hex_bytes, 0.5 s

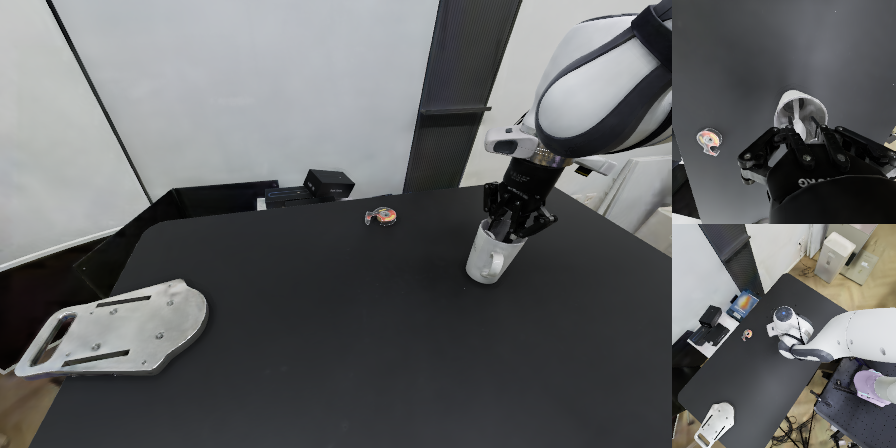R 333 353 406, 0 100 -1, 35 -1 -94, 33. Camera 473, 0 63 78, 100 -1 0

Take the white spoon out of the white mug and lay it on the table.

7C380787C8008008009FB
